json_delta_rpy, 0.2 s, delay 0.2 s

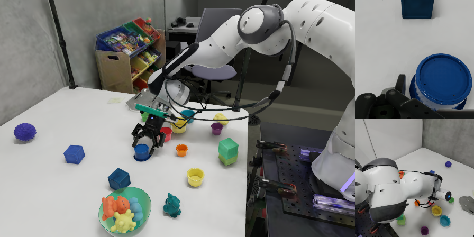R 672 -81 28, 22 74 -63, 96 -28 0, 88. Camera 349 561 659, 21 -81 -55, -97 -25 0

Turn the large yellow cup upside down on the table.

{"arm": {"position": {"x": -11.8, "y": -42.1, "z": 26.7}, "rotation": {"roll": -2.8, "pitch": 0.7, "yaw": 0.3}, "grip": 0.55}}
